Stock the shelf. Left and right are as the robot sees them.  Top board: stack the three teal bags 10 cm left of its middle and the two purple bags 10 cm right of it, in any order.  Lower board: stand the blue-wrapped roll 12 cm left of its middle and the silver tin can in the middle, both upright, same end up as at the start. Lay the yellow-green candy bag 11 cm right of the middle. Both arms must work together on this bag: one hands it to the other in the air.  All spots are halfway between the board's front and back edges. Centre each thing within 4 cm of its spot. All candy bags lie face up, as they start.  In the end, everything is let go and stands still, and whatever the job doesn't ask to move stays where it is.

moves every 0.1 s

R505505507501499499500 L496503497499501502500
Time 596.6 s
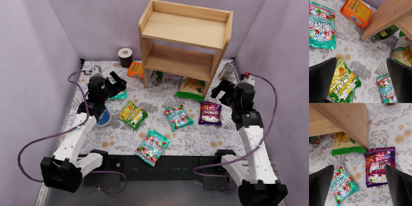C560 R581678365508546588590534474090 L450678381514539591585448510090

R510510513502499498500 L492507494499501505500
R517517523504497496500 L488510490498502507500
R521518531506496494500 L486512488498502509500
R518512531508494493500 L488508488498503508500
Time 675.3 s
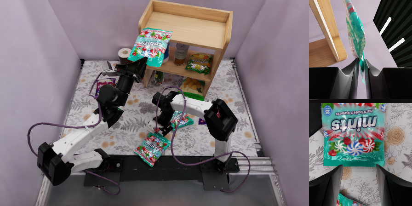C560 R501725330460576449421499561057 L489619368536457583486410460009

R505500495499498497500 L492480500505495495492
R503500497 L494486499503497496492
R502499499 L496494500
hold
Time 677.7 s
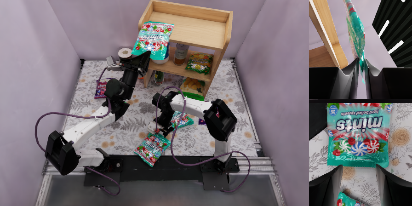C560 R503725329463577448420501560057 L493619378533455583486411457009

L507483532500500498492
L507483532495500499492
L506487531492500500492
L508498538487500503492
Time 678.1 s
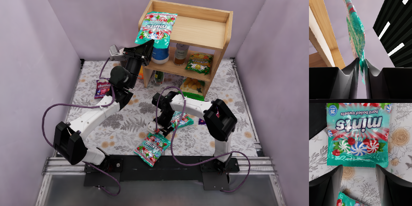C560 R502725329463577448420501560057 L496614387533457584485410459009

L512511543483500505492
L513517544482499506492
L513521546481499507492
L513522545481499507492
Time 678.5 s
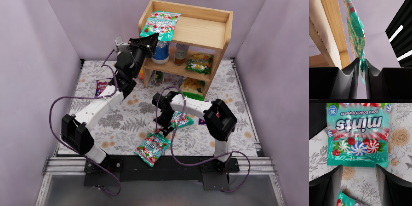C560 R502725329463577448420501560057 L501616400535472589491404473009

L508517536485499505492
L505517530488499504492
L503519525490499503492
L501516521494499501492
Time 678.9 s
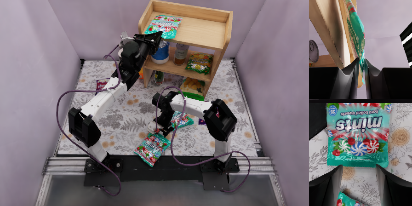C560 R502725329463577448420501560057 L505622408537485592496401486009

L498514517497498500492
L496508510499498499540
L494502507500498499540
L494502507500498499540
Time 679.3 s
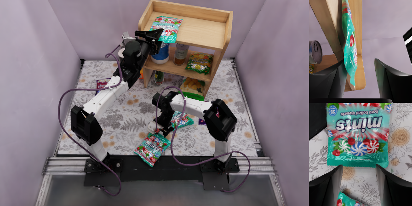C560 R502725329463577448420501560057 L506624410538487592496401487048

L494503507500497499510
L494503507500497499507
L494505507499497500500
L494506507499497500500
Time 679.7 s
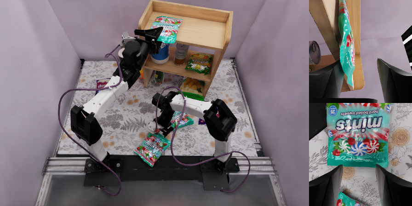C560 R502725329463577448420501560057 L505623410538486592495401486056

L495506507499497500500
L497506505
L499511501
L498515499
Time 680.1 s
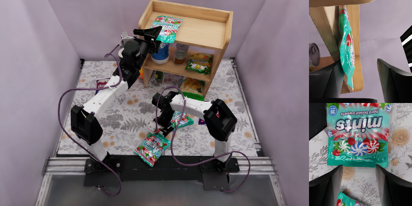C560 R502725329463577448420501560057 L505623411536484592494401485056

L498518497
L498519497497499502500
L498522496495499503505
L498524496494499504505
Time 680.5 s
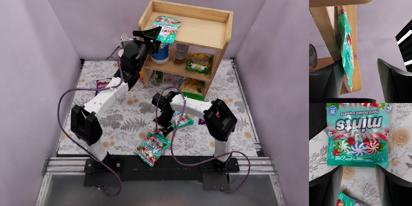C560 R502725329463577448420501560057 L504623410536479591490402482058

L498527496494499505500
L500528497493499506500
L501528498493499506500
L501527499493499506500
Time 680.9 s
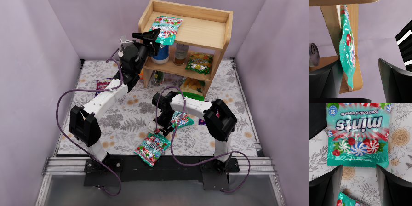C560 R502725329463577448420501560057 L503625409535480591490402482060

L501524498494499506500
L501520498495499506500
L501517498495499505500
L501515498496499505500
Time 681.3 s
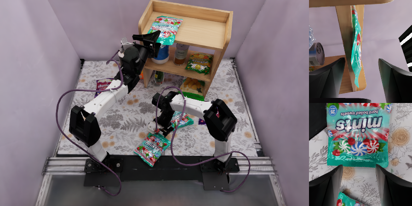C560 R502725329463577448420501560057 L503628410535483592492402485060

L501511497497500504500
L500508497498500504500
L499502496
L499495496
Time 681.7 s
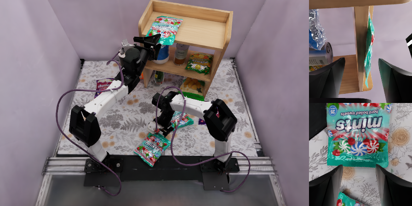C560 R502725329463577448420501560057 L503633410535488593496401488060

L499492495
L498491496
L498492497
L499495498
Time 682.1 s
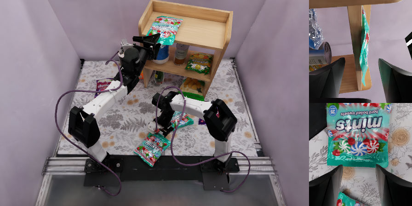C560 R502725329463577448420501560057 L503631409535487593496401487060

hold
hold
hold
L501500502496496500500
L502500503491492502500
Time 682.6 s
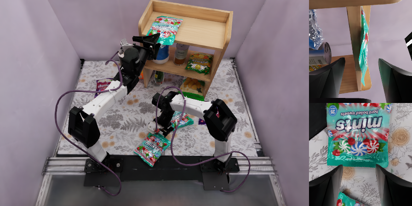C560 R502725329463577448420501560057 L502631410534488593497401489060

L503499503488489502500
L504496503486487502500
L504503506484486503500
L503515510481484504500
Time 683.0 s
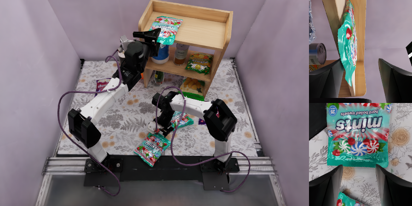C560 R502725329463577448420501560057 L503624408524495597499400495060

L504535514483488505500
L504547514487492504500
L503548513491495503500
L504545513493497502500
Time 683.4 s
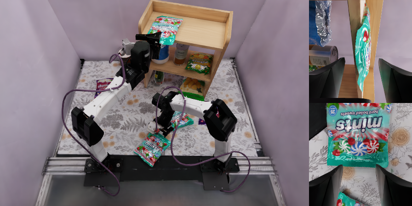C560 R502725329463577448420501560057 L503632410517507598504400506060

L506529517496498500500
L507516523499498498500
L509511531
L511511537
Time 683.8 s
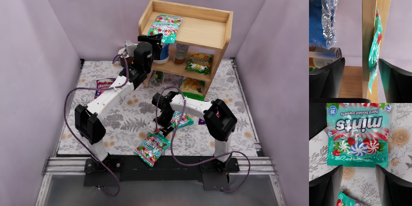C560 R502725329463577448420501560057 L505635413516506599503400506060

L509513537
L507515534497500500500
L506514524496501500513
L506512516496501501513
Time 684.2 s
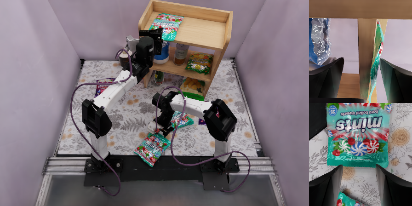C560 R502725329463577448420501560057 L506635421514506599502400505069

L506504509496501501524
L506495506497502500515
L505489504497502500512
L505490502497502500500
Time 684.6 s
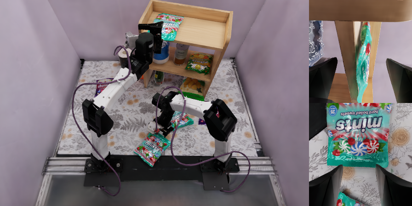C560 R502725329463577448420501560057 L505629421514505599501400505088

L505499499496501501500
L504507497495501501500
L503513492495501501500
L499511487496501501500
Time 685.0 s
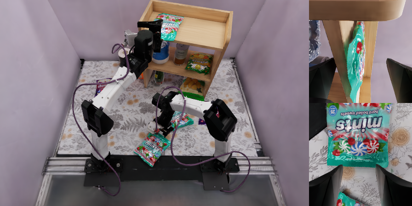C560 R502725329463577448420501560057 L505628420514507599503400507089

L499508487497501500500
L498499483
L499494482
L499496482
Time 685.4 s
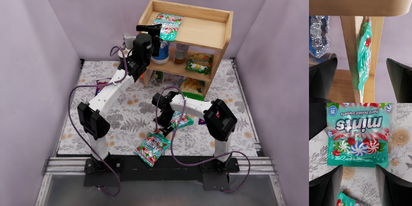C560 R502725329463577448420501560057 L503630416515510598504401509089

L500497485
L500496488
L500497489
L499497490
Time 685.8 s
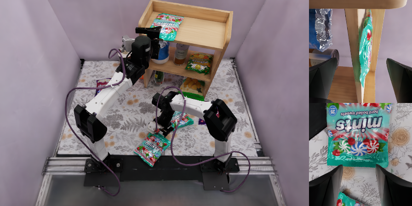C560 R502725329463577448420501560057 L503631413516510598505401509089

L499497489501499497500
L499495491501499497500
L500495494501499497500
L501495497501499497500
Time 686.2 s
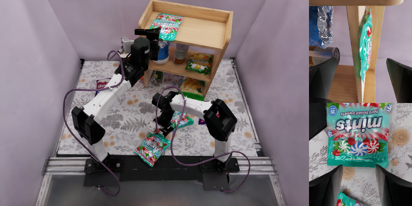C560 R502725329463577448420501560057 L502630410516510598505401509089

L501497498501499497500
L502497498501499497500
L502498498
L501497499
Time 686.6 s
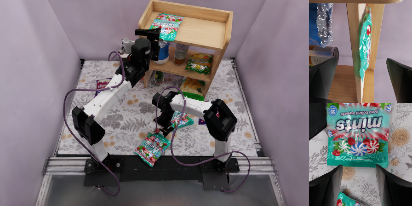C560 R502725329463577448420501560057 L503630410515509598503400509089

L500498500
hold
hold
hold
hold
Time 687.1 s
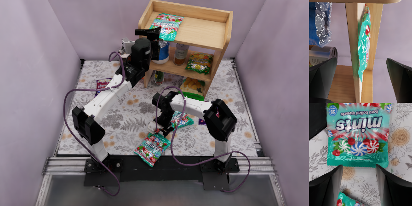C560 R502725329463577448420501560057 L502630410515508599502400508089

L505503513499500500475
L511505526499500500475
L511514527500500500482
L511529524
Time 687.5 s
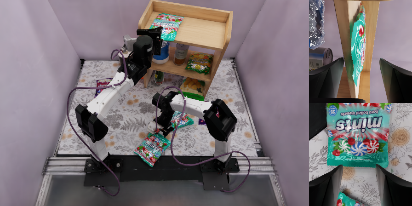C560 R502725329463577448420501560057 L505629413515507599501400507064

L507536517497501502500
L505533515
L504522516
L504516518
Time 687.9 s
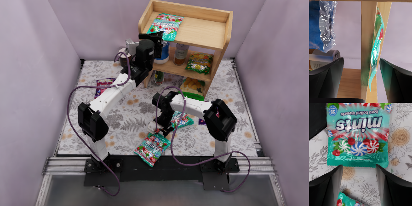C560 R502725329463577448420501560057 L505634415514508599501400508064

L505514522
L506516526
L507513525
L507514523498502502500
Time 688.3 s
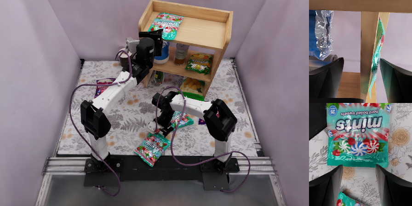C560 R502725329463577448420501560057 L506635419514506599500400507064

L506512518498502502510
L506510515497502502510
L505503511497502503521
L504496509497502503514
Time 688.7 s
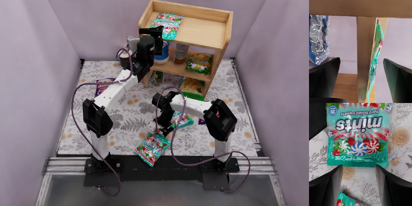C560 R502725329463577448420501560057 L506633421514506599500400506082

L503493506497502503512
L503495505496502503500
L502505502495502504500
L503512500495502505500
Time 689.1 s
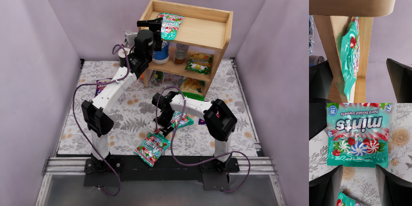C560 R502725329463577448420501560057 L505625420514504599498400504089

L502518494494502505500
L499516488495502504500
L497513489496502504500
L496504485498502502500
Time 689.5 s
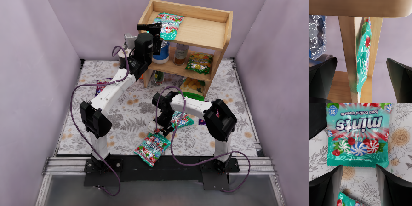C560 R502725329463577448420501560057 L504629418513508599501400508089

L497498484
L499501484
L500502487
L501502490
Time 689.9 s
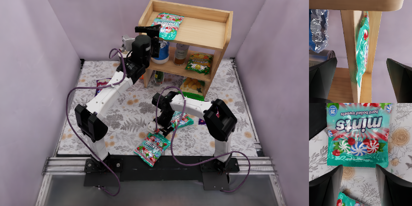C560 R502725329463577448420501560057 L503629413515509599502400509089

L500502491
L500502491
L499501491
L499499493
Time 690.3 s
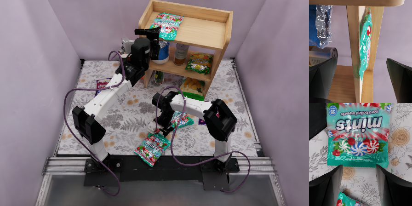C560 R502725329463577448420501560057 L502630411515509598502400509089

L500498496
hold
hold
L501502500
L501502500
L501502500
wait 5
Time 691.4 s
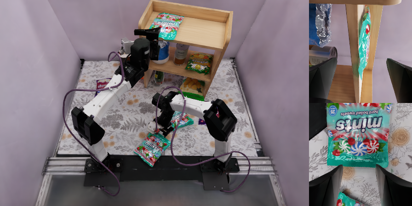C560 R502725329463577448420501560057 L502630410515509598502400509089

hold
L498500492
L496500485
L492499471
L488494461
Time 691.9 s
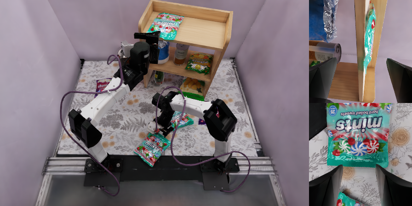C560 R502725329463577448420501560057 L501632405516510598503401510089

L488492466
L489494466503500504500
L491501467503502510500
L495512467502503515500
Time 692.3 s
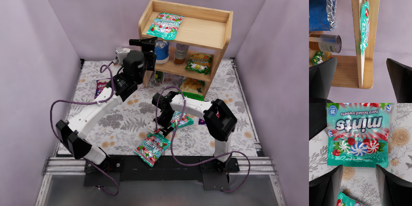C560 R502725329463577448420501560057 L498629392518508598506400507089

R501500500 L497514464503505519500
L497513462504506522500
L498511474503504518500
L498512474504504520500
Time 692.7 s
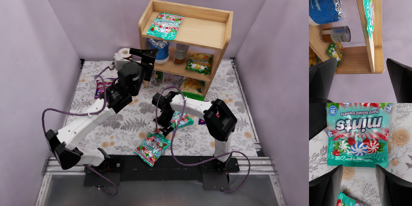C560 R502725329463577448420501560057 L497631380523507597520402502089

L498517473504505523500
L499525467504507527495
L498523464505508528495
L497522465505508528495
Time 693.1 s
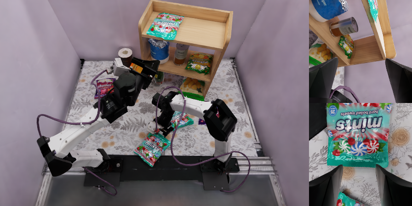C560 R502725329463577448420501560057 L497635370529506595538408494085

L497525466505507529500
L497530467505507531500
L497533468505507532500
L496533469505507532500
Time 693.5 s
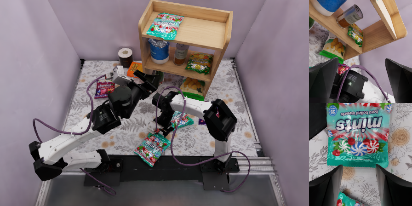C560 R502725329463577448420501560057 L495639356538506592558421481084

R501501500500501500500 L495532470505507532500
L495533470505508532495
L494535471506508532495
R499499502 L493536472506508532495
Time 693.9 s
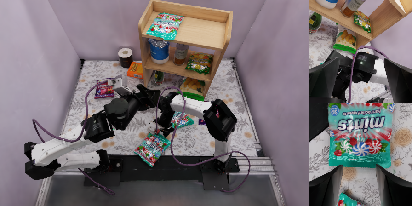C560 R503725328463577448420502560057 L494644344546509588572438469079

R498498502 L493536472507508532500
R498498502 L493535474507508532500
R499498501 L493536474508508532500
L492537476508507532500
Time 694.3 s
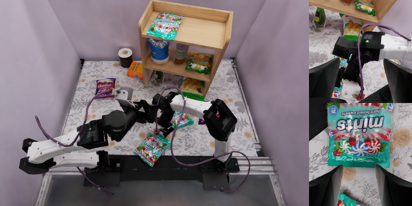C560 R503725328463577448420502560057 L493650335553513584579456457078

L491537476509507532500
L490537477510507532495
L489536478510508531495
L489536480511508531495
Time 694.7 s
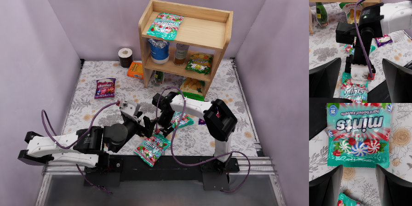C560 R503725328462577448420501560057 L491658324560519578580482443074

L488536481511508530500
L489536482512508530500
L489537482513508530500
L488537484513507530500
